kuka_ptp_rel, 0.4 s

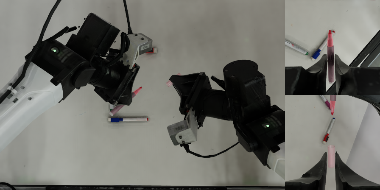R joints 24 78 43 -11 -40 -102, 301 -87 143, 25 81 -54, 47 38 79, 12. L joints -35 107 84 -49 27 -1, 273 27 124, -2 -55 -84, -61 -66 44, 10. Camera 163 -14 736, 18 0 -98, 1 -100 0

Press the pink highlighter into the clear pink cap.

R: PTP_REL {A1 3.46, A2 0.82, A3 -1.39, A4 3.71, A5 2.77, A6 2.53}
R: GRIP(0.0)
L: PTP_REL {A1 -0.01, A2 0.44, A3 0.47, A4 -0.09, A5 -0.07, A6 -0.15}
L: GRIP(0.0)
